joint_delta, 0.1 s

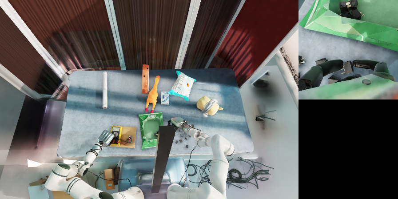R joints 59 -89 -6 -63 -75 30 32, 450 -149 16, -30 47 -83, 92 37 -13, 16, tips 5 98 109, -8 115 140, -16 79 91, -33 80 78, -49 78 65. L joints -32 -78 5 -78 89 53 7, 376 281 41, -3 -28 -96, 92 -39 9, 0, tips -14 100 105, 5 106 143, 11 79 90, 26 80 78, 42 87 67. Camera 51 23 1303, 45 -2 -89, -5 -100 -1

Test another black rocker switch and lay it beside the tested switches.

R496485498521489504510484t500500500i500500500 Lt500500500i500500500l500500500
